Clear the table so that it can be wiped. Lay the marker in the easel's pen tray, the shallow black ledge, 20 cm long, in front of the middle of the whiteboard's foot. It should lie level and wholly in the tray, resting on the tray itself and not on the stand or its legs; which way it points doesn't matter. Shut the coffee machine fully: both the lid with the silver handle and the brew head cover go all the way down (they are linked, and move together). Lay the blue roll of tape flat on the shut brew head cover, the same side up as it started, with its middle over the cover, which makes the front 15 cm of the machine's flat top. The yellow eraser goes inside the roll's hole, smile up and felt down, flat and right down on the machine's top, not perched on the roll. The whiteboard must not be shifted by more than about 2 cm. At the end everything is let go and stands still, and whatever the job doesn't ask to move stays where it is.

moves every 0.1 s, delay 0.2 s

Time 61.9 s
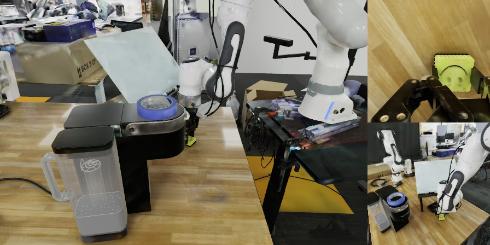C530 R506643464500600499447499415048e570485473

R501499500500500500460
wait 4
R501486497500499500490
R501474493500497500490
R501454483500493500490
R503438473500489499490
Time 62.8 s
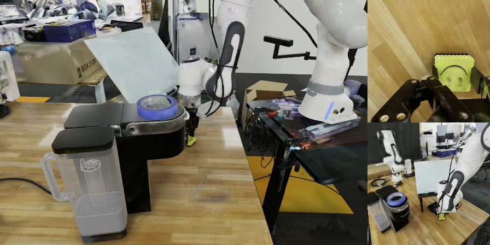C530 R505642463499600499447498415048e571483473

R506426466500486498490
R508421465500483498490
R508421466500480498490
R508423468501479498490
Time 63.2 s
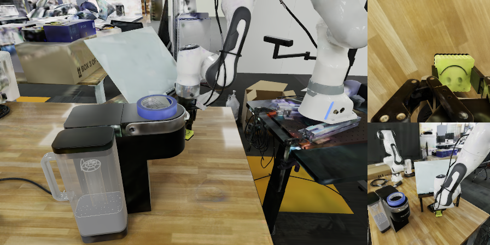C530 R502625454498600498456498410048e578474472

R506426469500478498490
R505427469500478498490
R502428468499477498490
R499428467499477498490
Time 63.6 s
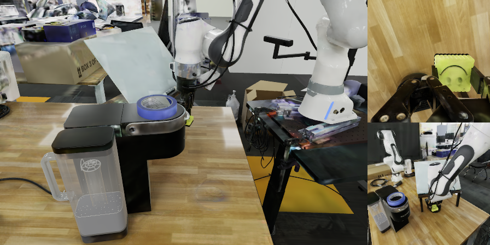C530 R502603444498600500474499403048e590463469

R495429464498477497490
R492430461497478497490
R490431457496478496490
R488433454496478496490
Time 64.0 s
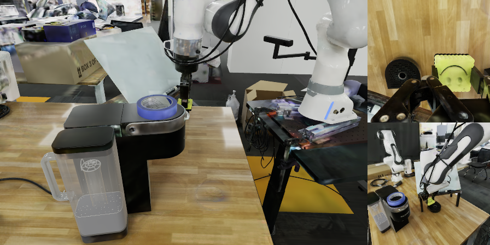C530 R500582435498600502496502400048e599457468

R486437448496477496490
R484441443495477496490
R483453442495480496490
R482466443495482496490
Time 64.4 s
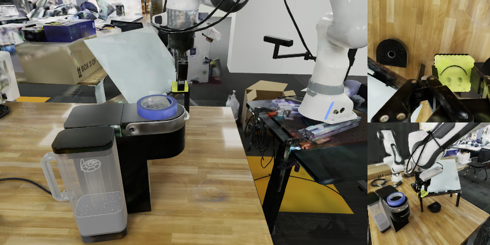C530 R496562423497600503516504401048e601456465

R481478445495484495490
R484490458496487495490
R482499459497487495490
R481503459497487496490
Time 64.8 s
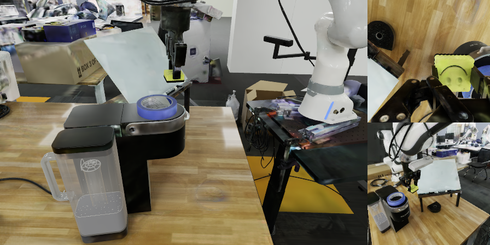C530 R492552409498600501528502404048e598458463

R481504457498487496490
R483504459498488496490
R485506464498489496490
R488507470498490497490
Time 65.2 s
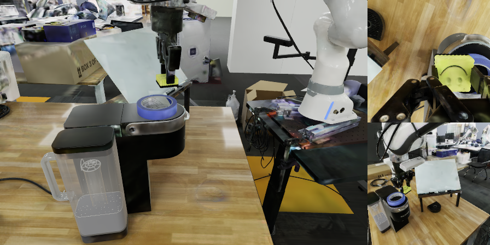C530 R488553400499600500536501407048e591463459

R490507476498491497490
R492506480499492497490
R494504483499492497490
R495503484499493497490
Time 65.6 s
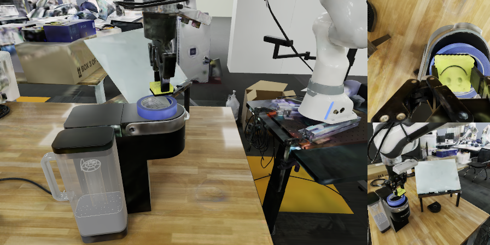C530 R485556393499600500540501408048e587467457

R496503484498493497490
R496503485498493497490
R496503485499493497490
R497502488499494497490
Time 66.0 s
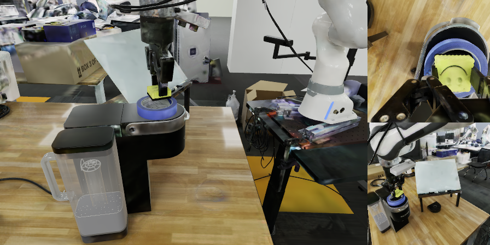C530 R484557391499600500542500409048e585470455

R498501489499494498490
R498500492498495498490
R499499493498495498490
R499499493498495498490
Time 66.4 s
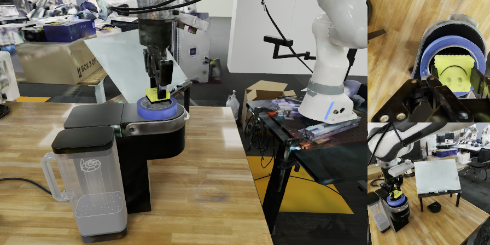C530 R484558389499600500543501410048e584471454

R499499493498495498490
R499500493499496497490
R500500495499497497490
R500501496
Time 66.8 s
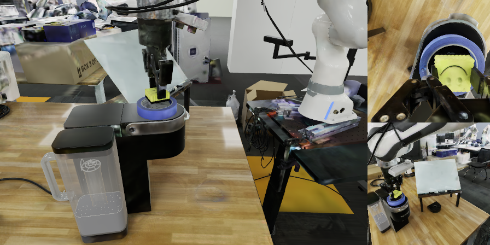C530 R484557389500600500546500411048e583472454

R500500497
R501500498
R502499499
R503499499
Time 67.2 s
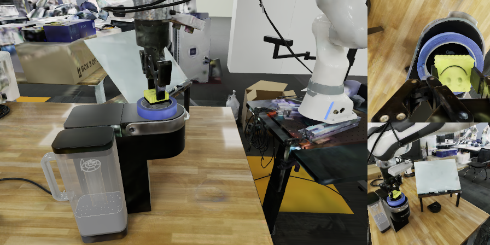C530 R483558388501600500547499412048e582473454

R503499499
R502499500
R502499500
R502499500
R502499501
R502499501
R501499502
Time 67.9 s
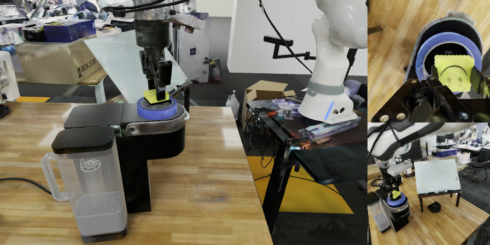C530 R483558387502600499547498412048e581473453

R501499502
R500501503
R499503504
R499507504
R500509503
R500511502
R500513501
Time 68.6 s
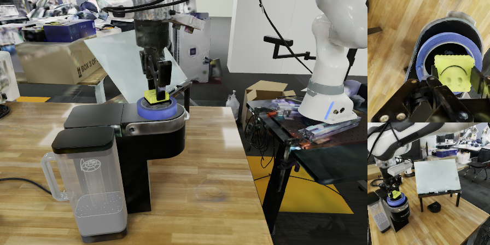C530 R483558388502600499547498412048e581473453

R499514500
R498516500
R497514499
R496511499
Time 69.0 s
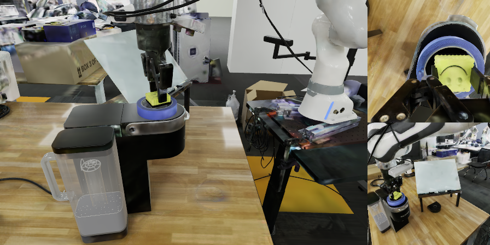C530 R484560388503600500547499412048e581473454

R496509498
R495507498
R495506498
R496506498
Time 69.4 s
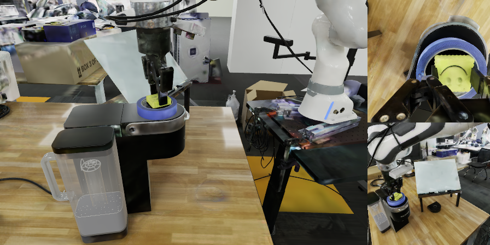C530 R484561388503600500547498412048e581474454

R497506499
R498505500
R499502501
R499500501
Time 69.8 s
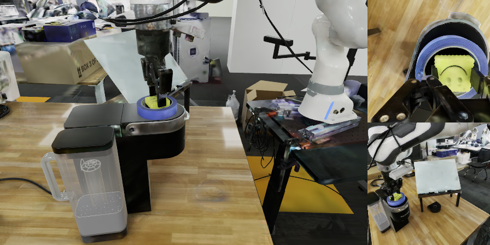C530 R483563388502600499547498412048e581474454

hold
hold
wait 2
R499499501500500501514
R500499501500500501512
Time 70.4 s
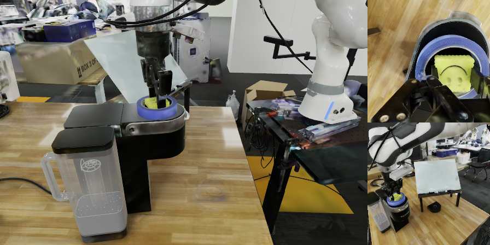C530 R483563388502600499547498412048e581474454

R500499501500500501512
R501499501500500500507
R502500501
R502500501
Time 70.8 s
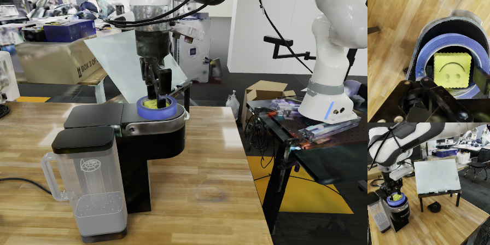C530 R483563388502600498547498412060e581474454

R502500501
R502499501
hold
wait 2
R501481501501500500510
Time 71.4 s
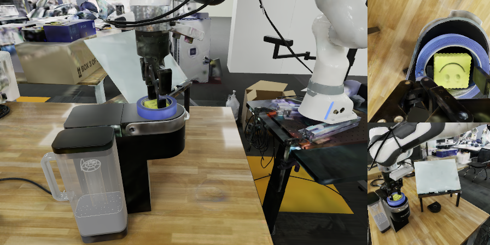C530 R483563388502600498547498412060e581474454

R500462500501500500510
R500445500501500500527
R500435500500500500518
R499451499500500499517
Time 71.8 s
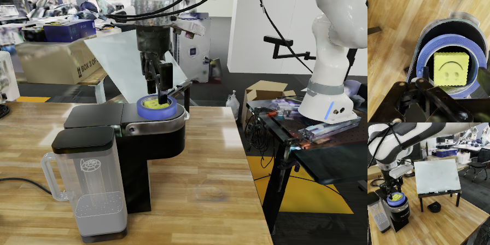C530 R483557388501600499547499412070e583472454

R499472498
R499492496
R499502495
R499503495499500497500
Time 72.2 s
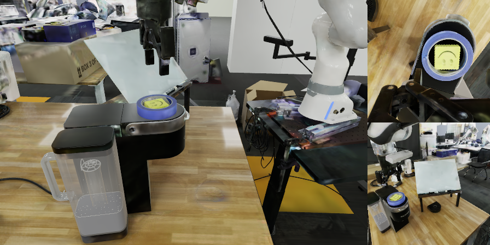C530 R483544389499600500546501411088e585470454

R498502494
R497501493
R497500494
R498499496
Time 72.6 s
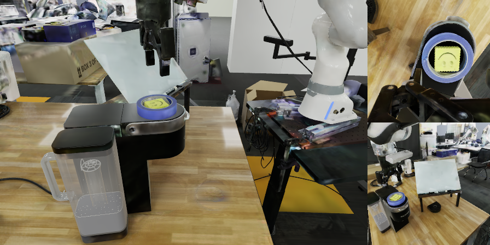C530 R484545389501600500547499411088e584470454

R499499499
hold
R501499501
R501499502
